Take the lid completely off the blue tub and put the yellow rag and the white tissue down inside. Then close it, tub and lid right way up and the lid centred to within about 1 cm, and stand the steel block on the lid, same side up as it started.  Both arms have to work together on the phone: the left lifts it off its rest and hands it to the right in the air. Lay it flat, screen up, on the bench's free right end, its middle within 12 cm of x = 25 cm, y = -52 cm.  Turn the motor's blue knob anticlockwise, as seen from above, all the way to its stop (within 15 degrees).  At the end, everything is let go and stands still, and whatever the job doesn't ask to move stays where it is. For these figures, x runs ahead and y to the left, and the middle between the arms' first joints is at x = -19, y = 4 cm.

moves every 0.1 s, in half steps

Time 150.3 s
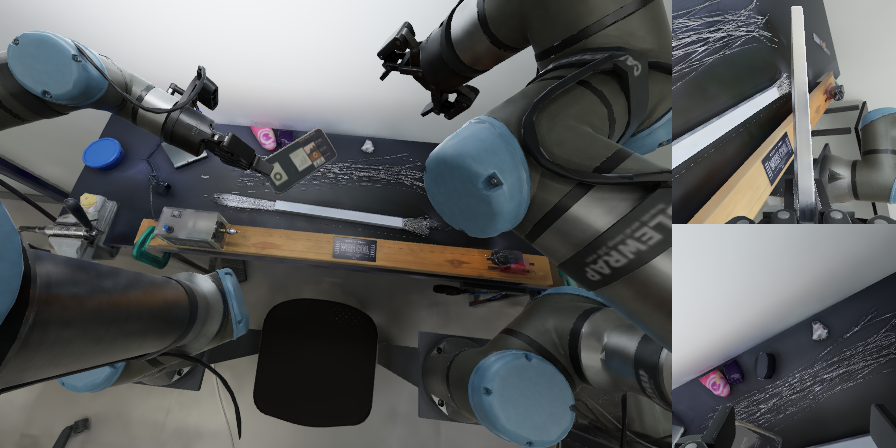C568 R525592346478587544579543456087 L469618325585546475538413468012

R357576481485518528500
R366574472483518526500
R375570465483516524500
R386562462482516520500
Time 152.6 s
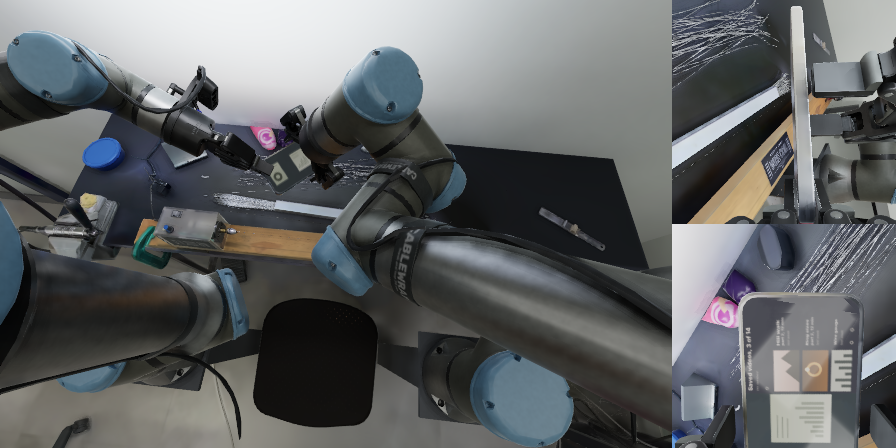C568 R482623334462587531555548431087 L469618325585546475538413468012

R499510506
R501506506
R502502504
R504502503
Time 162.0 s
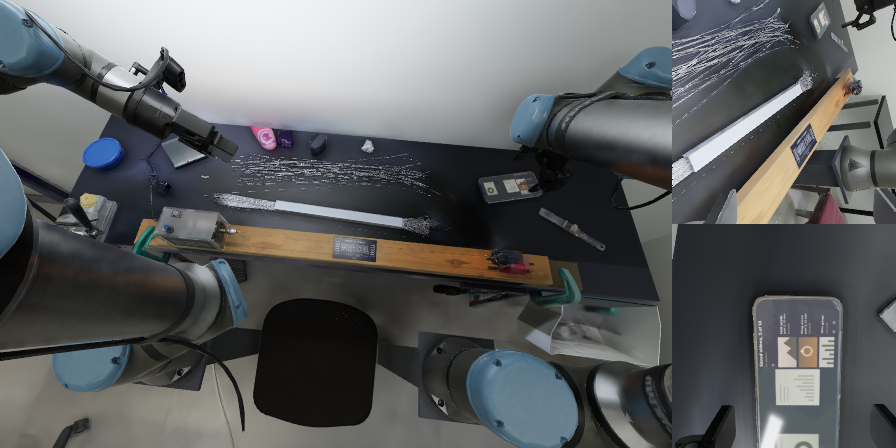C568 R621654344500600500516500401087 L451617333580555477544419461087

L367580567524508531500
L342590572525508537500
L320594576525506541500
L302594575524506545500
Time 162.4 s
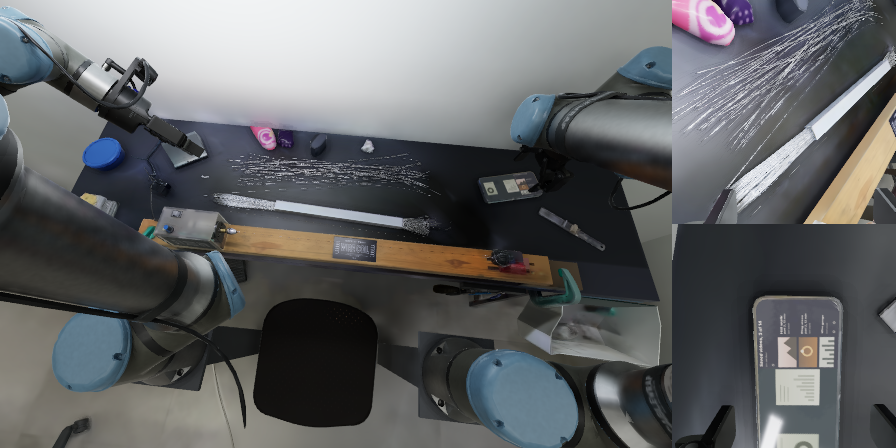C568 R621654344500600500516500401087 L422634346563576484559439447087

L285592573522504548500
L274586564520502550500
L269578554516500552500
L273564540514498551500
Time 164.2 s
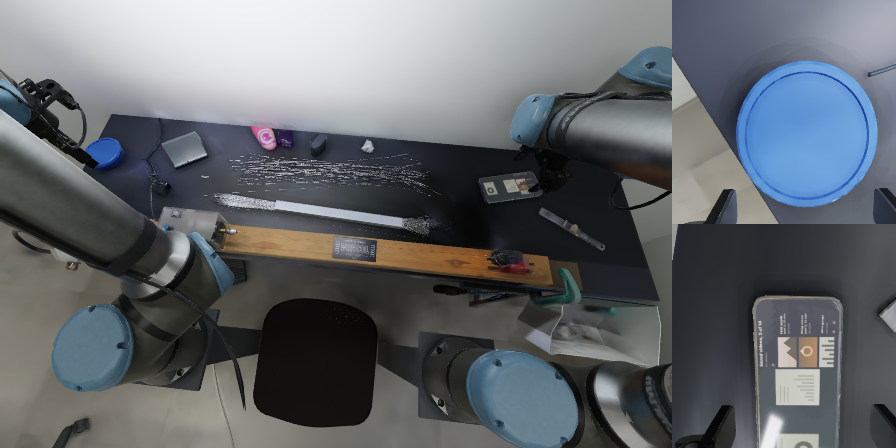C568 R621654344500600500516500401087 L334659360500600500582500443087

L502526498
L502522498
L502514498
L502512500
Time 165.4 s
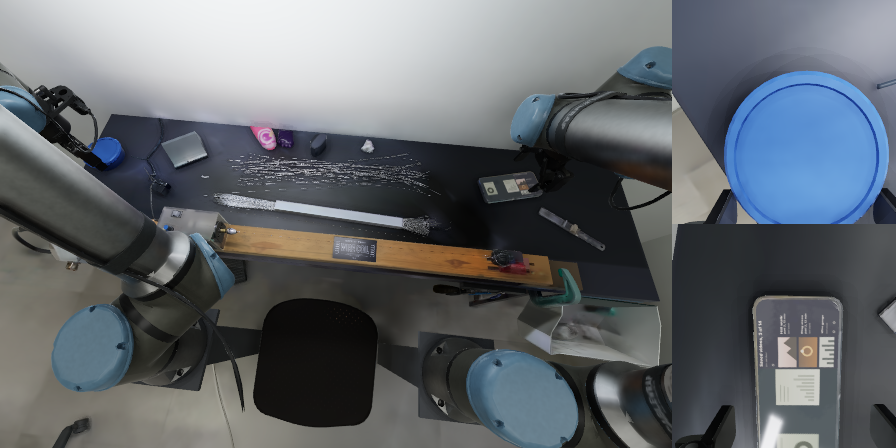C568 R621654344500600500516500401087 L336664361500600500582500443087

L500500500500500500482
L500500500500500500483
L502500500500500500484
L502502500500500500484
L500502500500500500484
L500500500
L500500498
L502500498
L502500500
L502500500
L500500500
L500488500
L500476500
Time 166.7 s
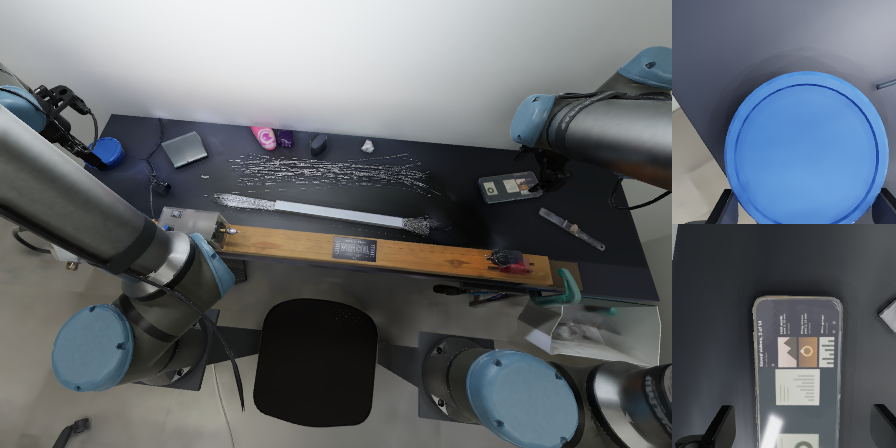C568 R621654344500600500516500401087 L336664361500600499582500443086

L500466500
L498476500
L498488500
L498496502
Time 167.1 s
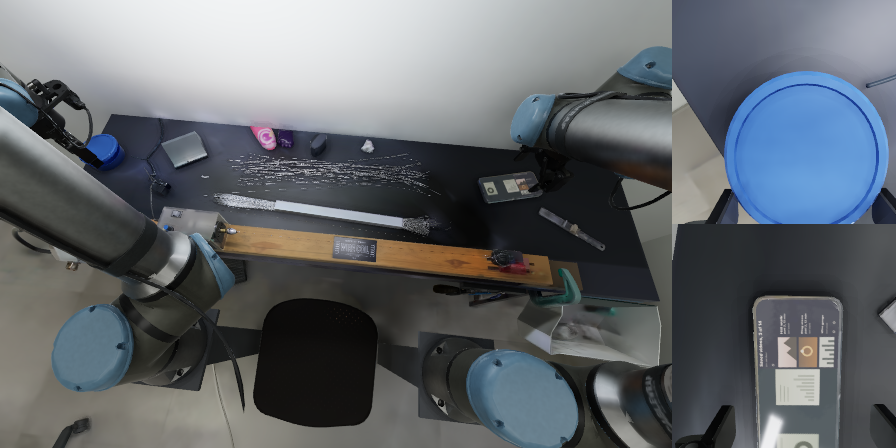C568 R621654344500600500516500401087 L336660361500600500582500443086

L498496502
hold
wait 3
L525498477500494500490
L582498428500482500490
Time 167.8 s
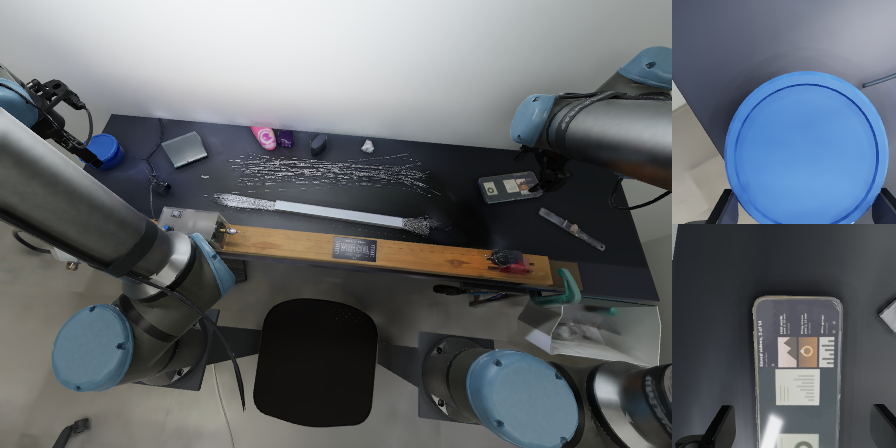C568 R621654344500600500516500401087 L339660359500600500583500445086

L633502381500472500490
L625506388500474500490
L567504439500486500490
L518502484
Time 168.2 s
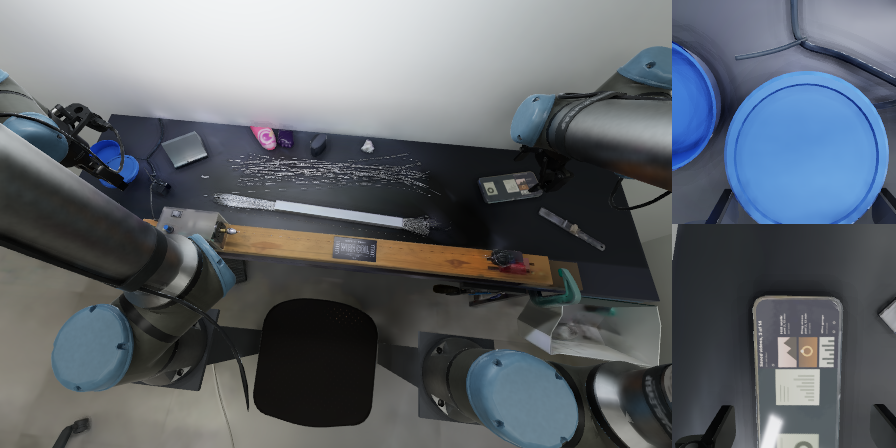C568 R621654344500600500516500401087 L356660343500600500590500456086

hold
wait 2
L502514498
L502526500
L502534498
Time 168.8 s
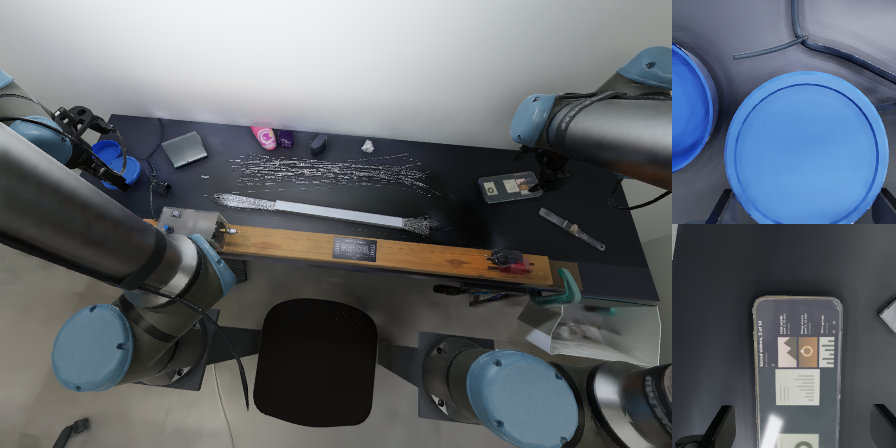C568 R621654344500600500516500401087 L356663343500600500590500456086

L500532500
L500530498
L500520500
L502516498
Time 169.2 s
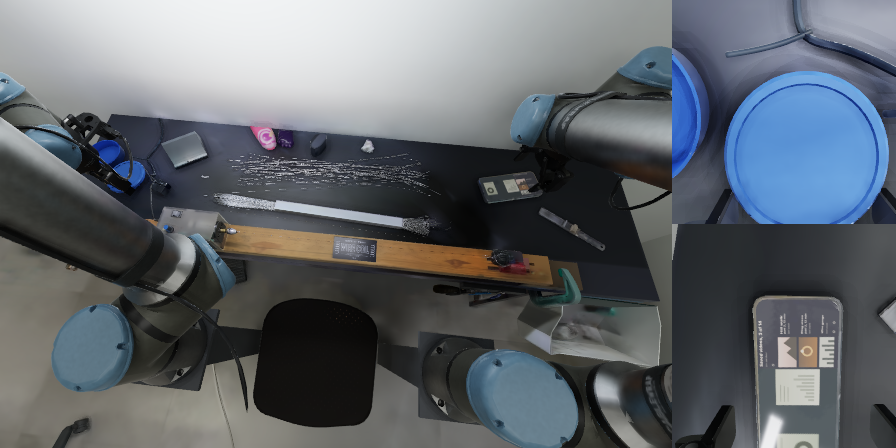C568 R621654344500600500516500401087 L356667343500600500590500456086

L502512498
L502514498
L500510500
L500506500500500500514
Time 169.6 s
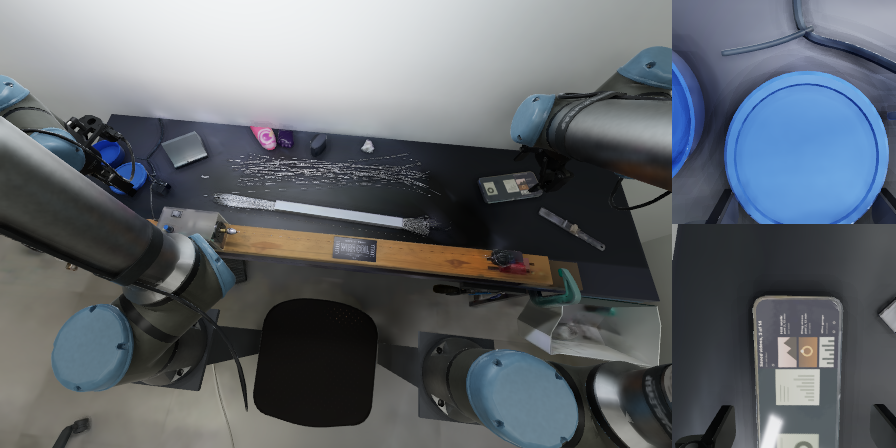C568 R621654344500600500516500401087 L356669343500600500590500456086

hold
hold
hold
hold
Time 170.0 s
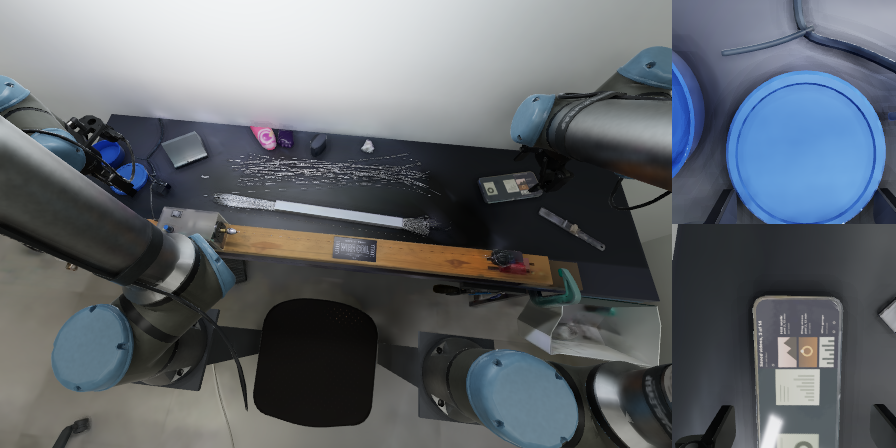C568 R621654344500600500516500401087 L356669343500600500590500456087

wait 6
L498498496
L497498490
L497486490
L497472494
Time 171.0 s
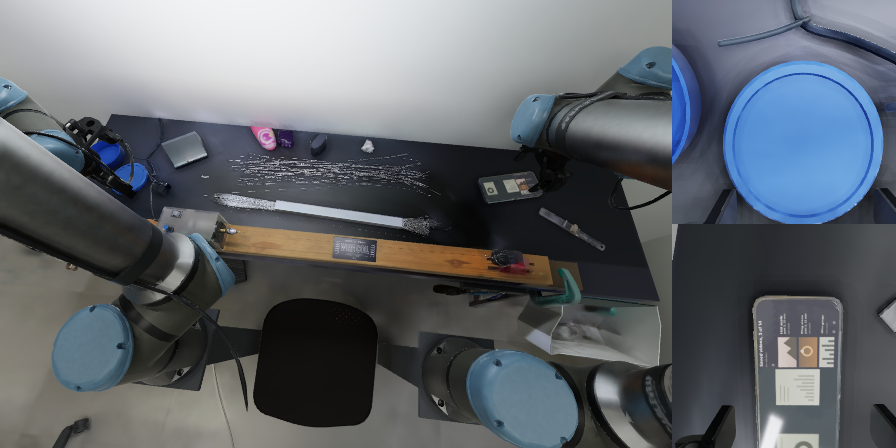C568 R621654344500600500516500401087 L356668341500600500590500456087

L498464500
L496462500
L498468500
L498480500
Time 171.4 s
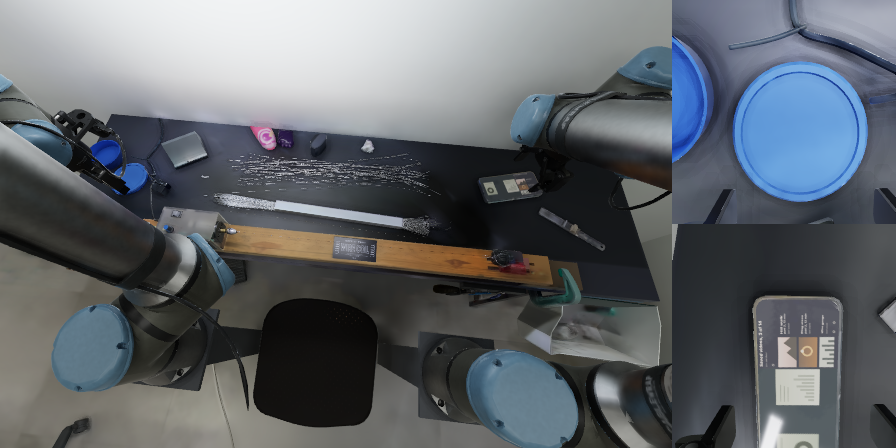C568 R621654344500600500516500401087 L356662341500600500590500456087

L498492502
L498498502
L498498502
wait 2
L515488510502500500500
L562460533508500501500
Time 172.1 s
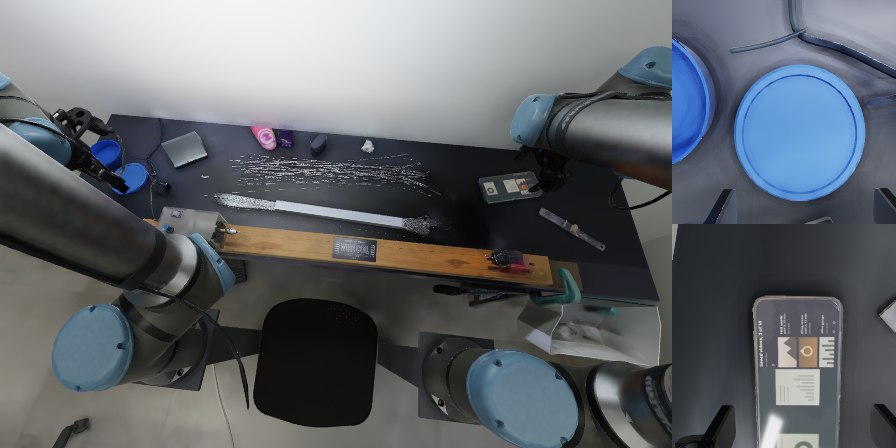C568 R621654344500600500516500401087 L358661342500600501590500456087

L630422557514500500500
L698392566520500500500
L746374552524500495500
L773370523525500489500
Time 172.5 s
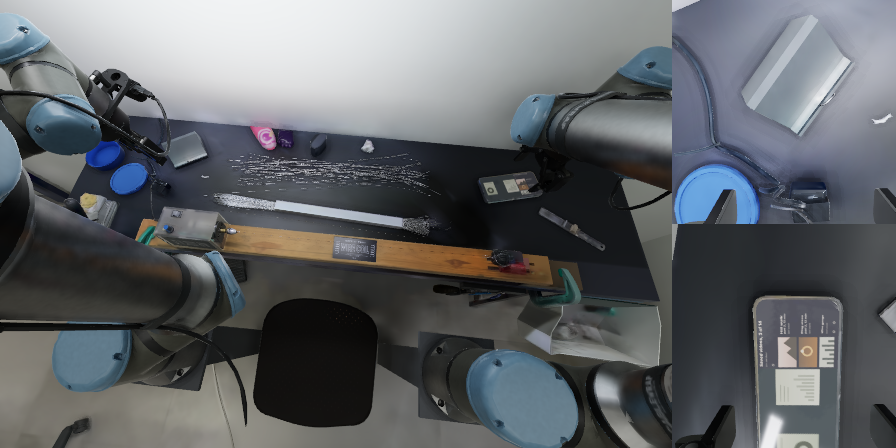C568 R621654344500600500516500401087 L394642353502599513590504456087

L770376487524502485500
L745392458520502483500
L693418444514502484500
L621448455507502489500
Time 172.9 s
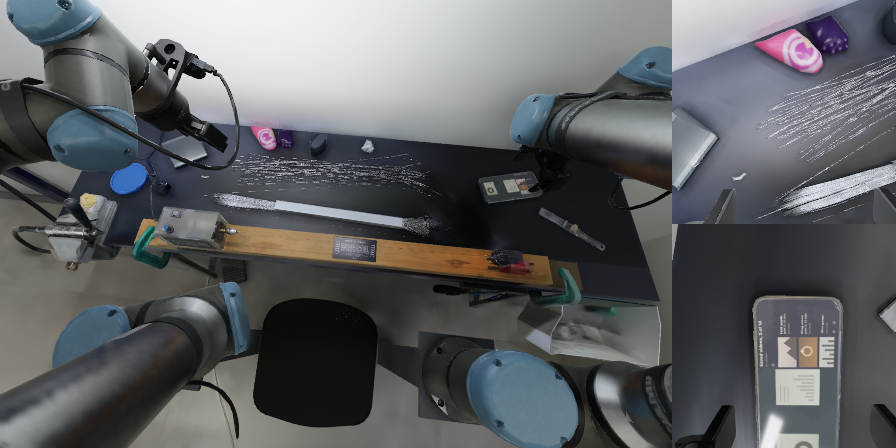C568 R621654344500600500516500401087 L435623346511596525590501456087

L553478475503500494500
L513496492
hold
hold
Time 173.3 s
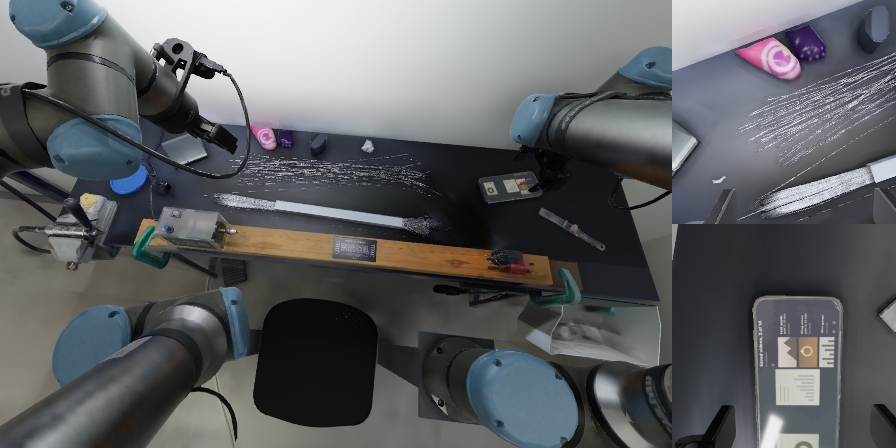C568 R621654344500600500516500401087 L439622345513596526590500456087

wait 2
L503500506
L515502526502500502500
L537506556504502501500
L565514583508502503500
L593522601510502501500
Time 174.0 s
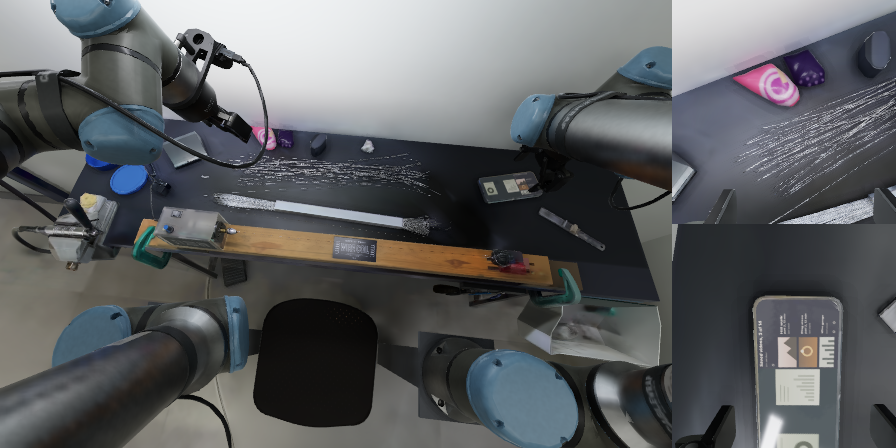C568 R621654344500600500516500401087 L447623355512595529589502455087

L622536610514500500500
L653550610516500498500
L679566599518500496500
L701578580517502492500
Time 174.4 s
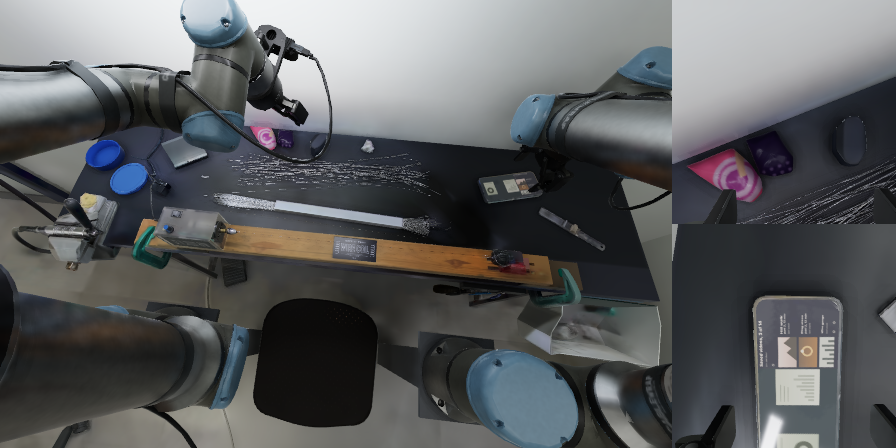C568 R621654344500600500516500401087 L475633374514591538589505455087

L710588557515502488500
L707594531515502488500
L692592509512500486500
L666584490511500489500
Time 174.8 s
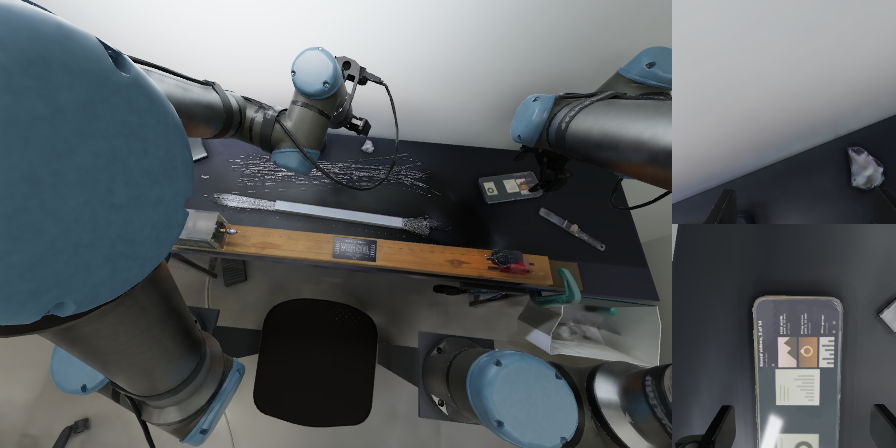C568 R621654344500600500516500401087 L511649380521586546589502455087

L627568482507500489500
L579544484505502493500
L534520494
L510504499
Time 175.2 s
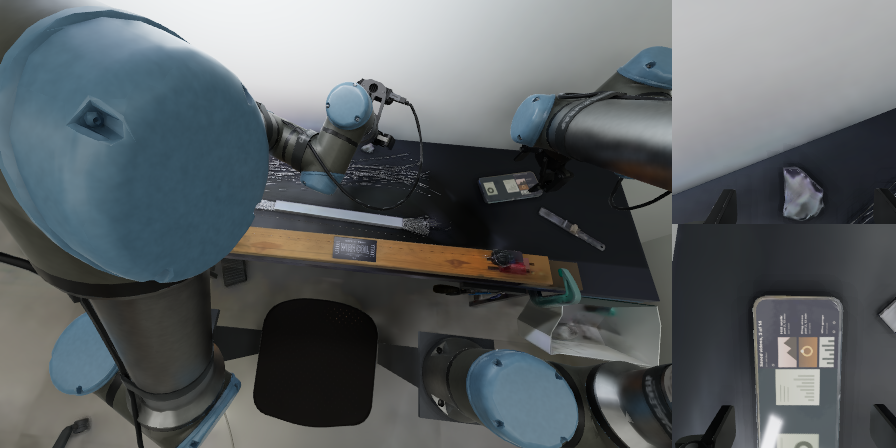C568 R621654344500600500516500401087 L525656377525584549589500454087

hold
hold
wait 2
L500506500498500502484
L502510500498500502484
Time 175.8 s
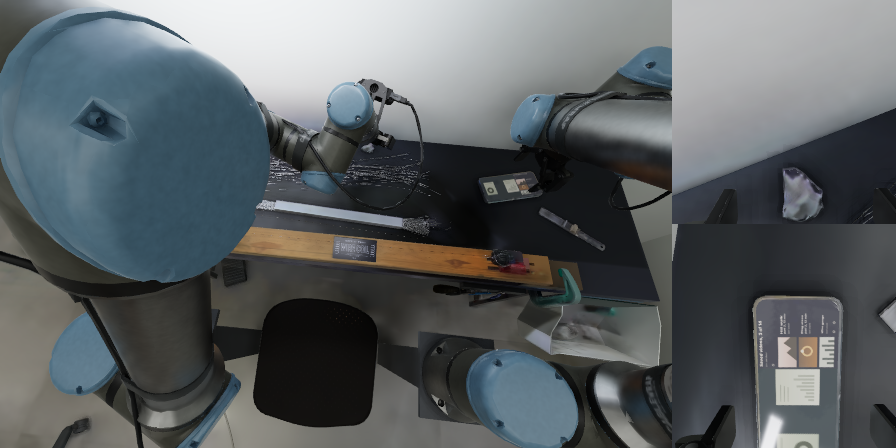C568 R621654344500600500516500401087 L525657377525584548589500454079

L502514502500500500470
L504514501500500500484
L502520502500500500479
L502524502500500500493
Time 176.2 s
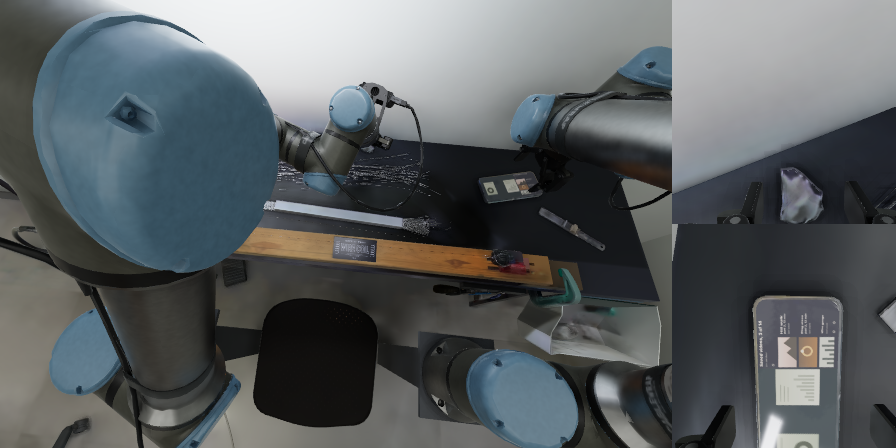C568 R621654344500600500516500401087 L526659378524584548589500454053

L502526504500500500494
L502524504
L502522504
L502514502
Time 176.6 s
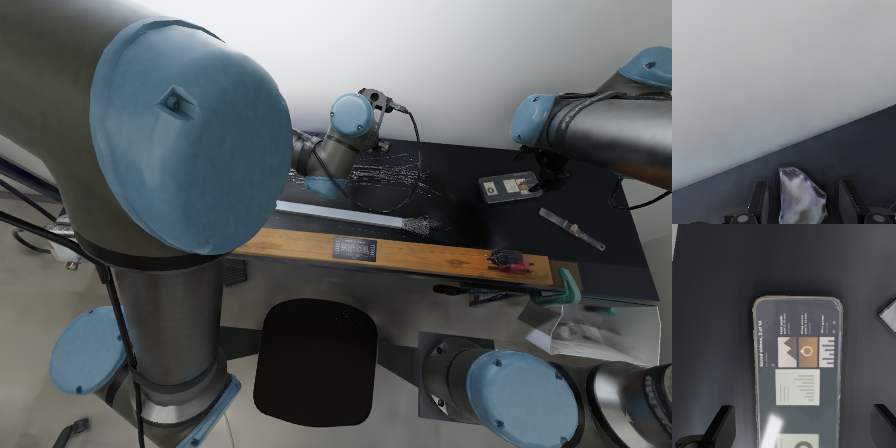C568 R621654344500600500516500401087 L526664378524584548589500454049

L502510502
L502510502
L502510502
L500508502
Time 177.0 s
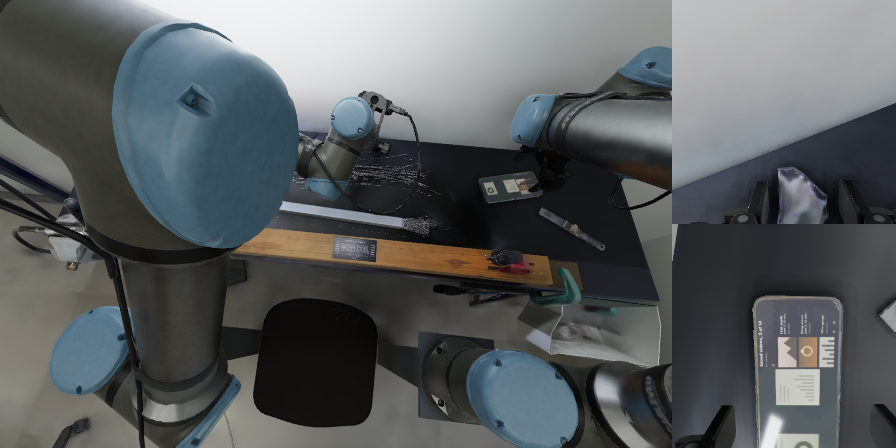C568 R621654344500600500516500401087 L526666378524584548589500454049

hold
hold
L500500502502500500460
L500500502502500500460
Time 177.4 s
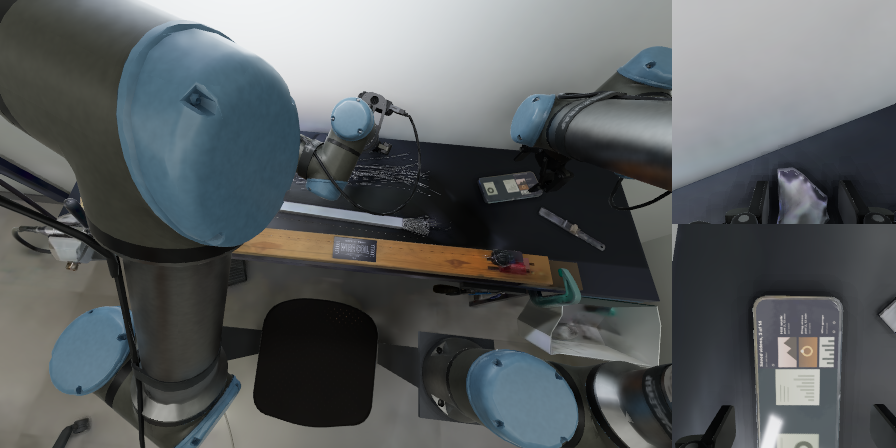C568 R621654344500600500516500401087 L526666379524584549589500455041

L500500500500500500460
L500500498498500500467
L500500498500500500468
L500498500500500500468
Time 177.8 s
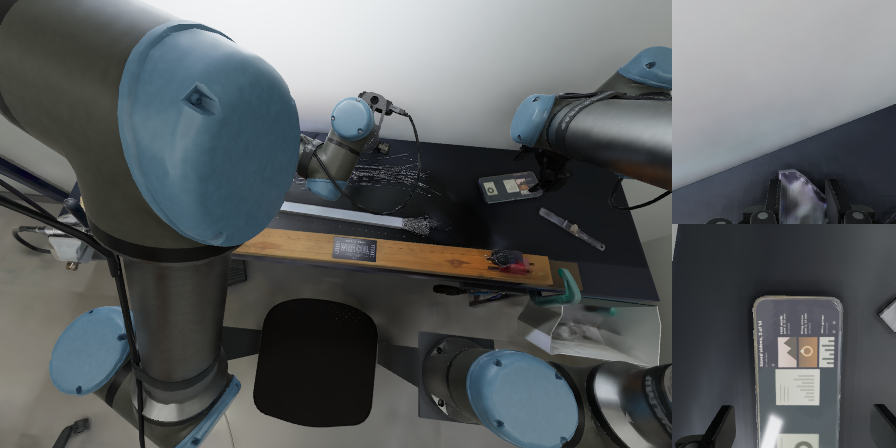C568 R621654344500600500516500401087 L526666379524584548589500455032

L500486500500500500468
L500476500
L500464502
L502462502
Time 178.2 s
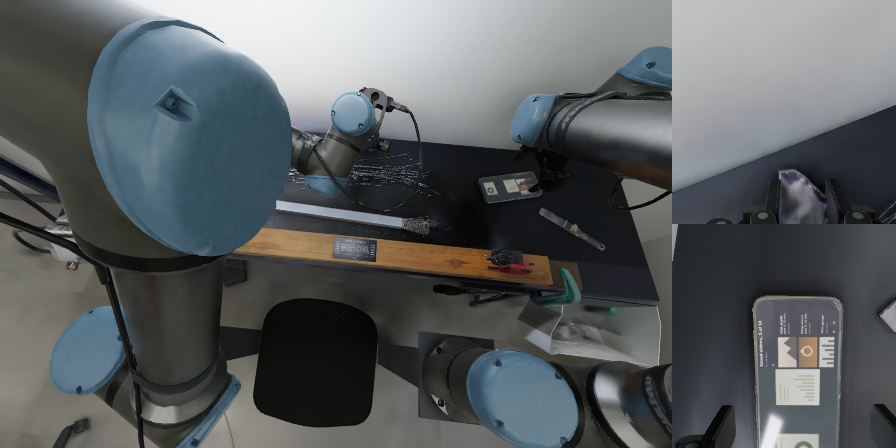C568 R621654344500600500516500401087 L526662378524585548589500454032

L500472502
L500484502
L500494502
L500496502
L500494502
L500496502
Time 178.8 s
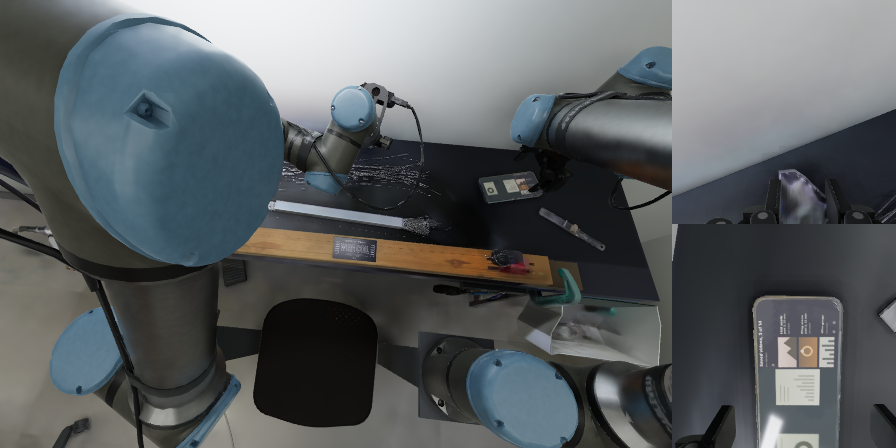C568 R621654344500600500516500401087 L526660378524584548589500454032

hold
hold
hold
L475484507500498500490
L408446519498494500490
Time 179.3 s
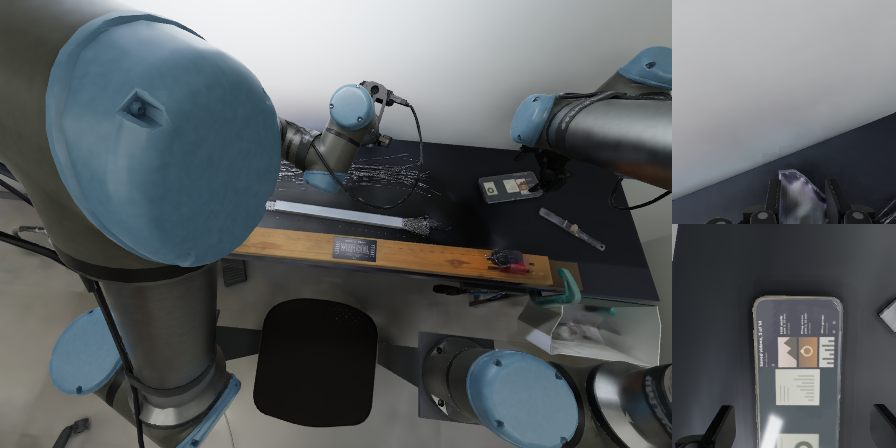C568 R621654344500600500516500401087 L523658379524584548589500455032

L322402524496488500490
L262378511496484500490
L254384484496482500490
L290410463496484500490
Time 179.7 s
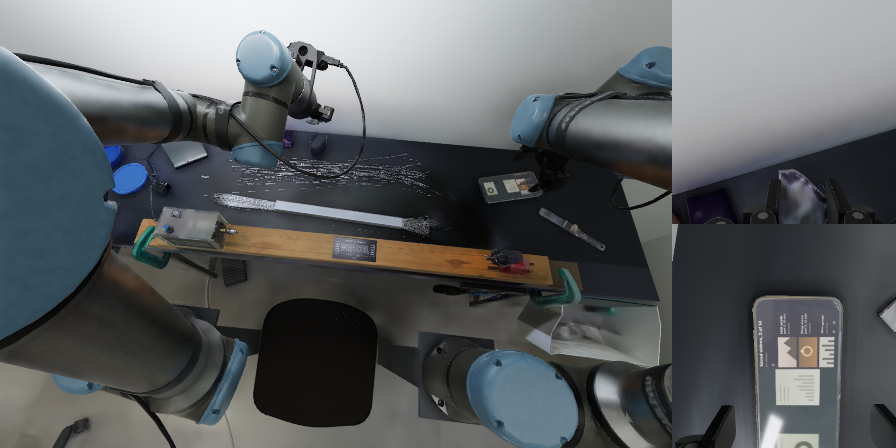C568 R621654344500600500516500401087 L484638380519585548593500464032

L362444462496490500490
L437478480
L485496494
hold
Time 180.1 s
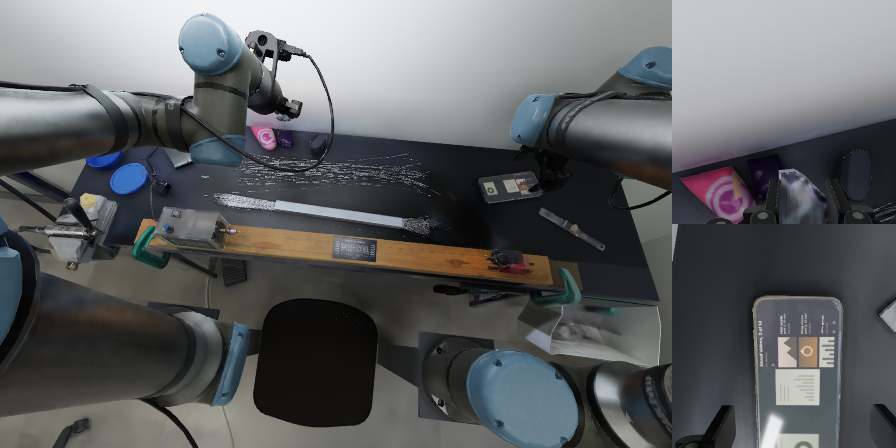C568 R621654344500600500516500401087 L471633377518586548594499467032

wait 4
L490504503
L458510517498496502490
L412518535497492504490
L361526551495490505490
L320532556495488505490
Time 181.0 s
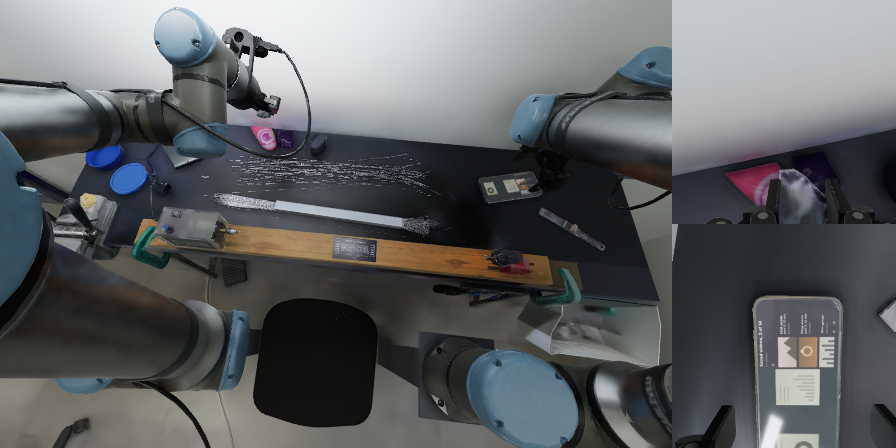C568 R621654344500600500516500401087 L453636383513587547596501471032

L285538553494486503490
L257542540492482503490
L239542522492482503490
L230542499492482503490
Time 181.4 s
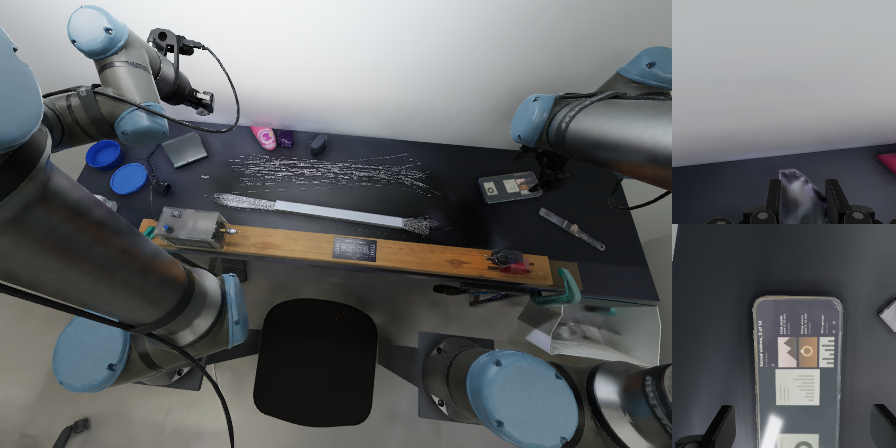C568 R621654344500600500516500401087 L409643390507590544598502482032

L231542475496482500490
L243540455496482499490
L265536438498482498490
L296532430498486498490
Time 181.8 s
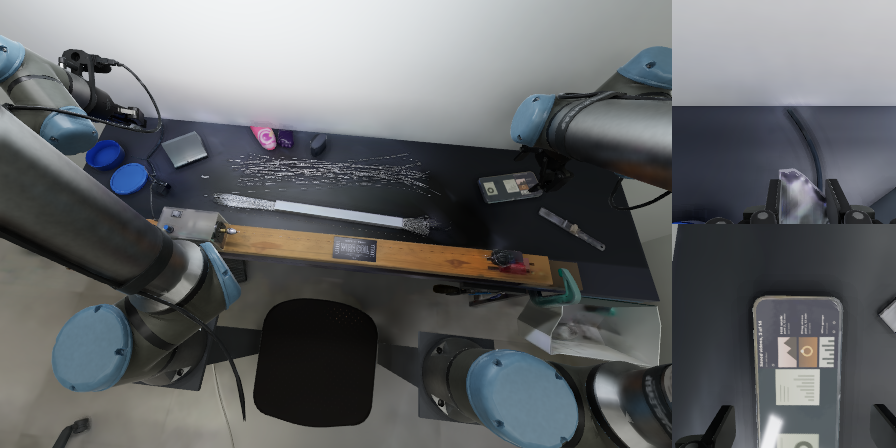C568 R621654344500600500516500401087 L363650381502591542600501493032

L332526430500488498490
L376520441500490498490
L425512461500494500490
L468506484
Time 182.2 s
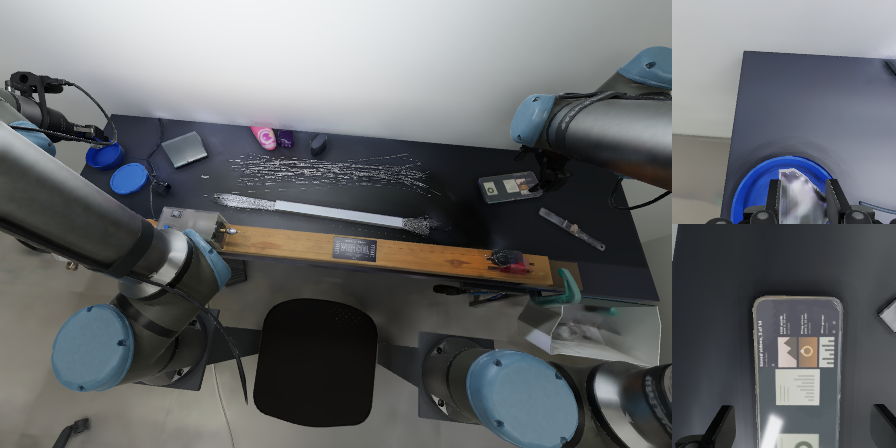C568 R621654344500600500516500401087 L342654372501591542600500498032

L492502497
hold
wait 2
L500510500
L500516502
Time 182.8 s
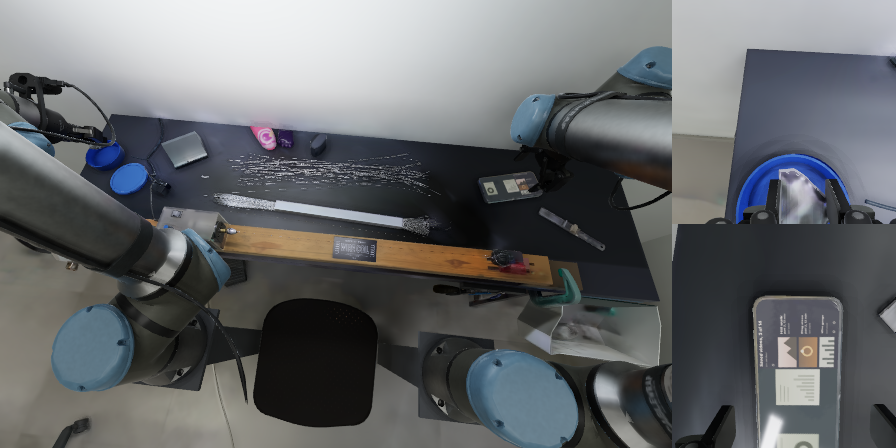C568 R621654344500600500516500401087 L342655372501591542600500498032

L500522502
L502520502
L502520500
L502512500
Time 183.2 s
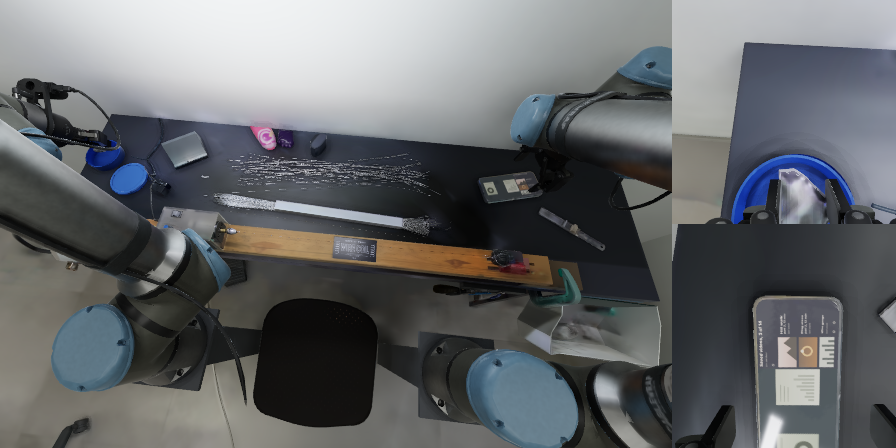C568 R621654344500600500516500401087 L342658372501591542600500498032

L500510500
L500510500
L500510500
L502506500
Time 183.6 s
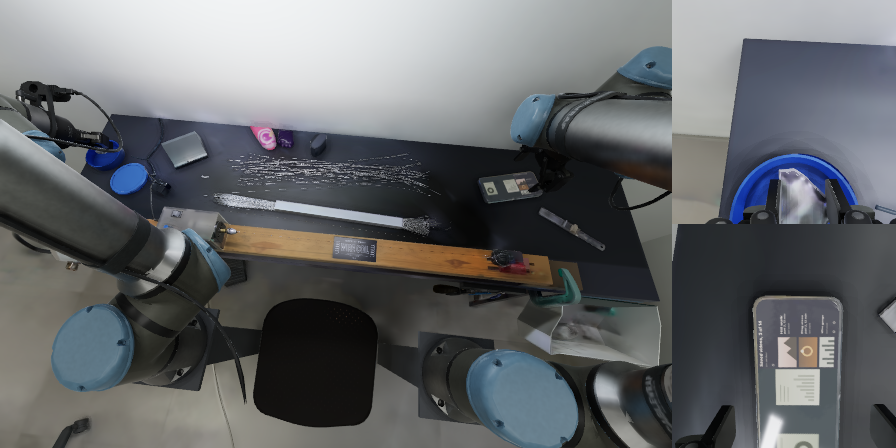C568 R621654344500600500516500401087 L342660372501591542600500498032

L502504500
L502504498500500500514
L502504498500500500507
L500502498500500500507
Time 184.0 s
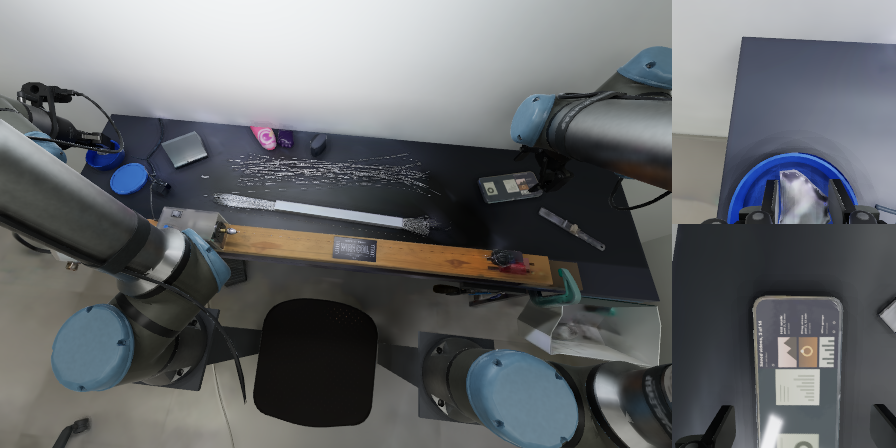C568 R621654344500600500516500401087 L342660372501591542600500498038

L500500500
L500488500
L500476500
L500468500
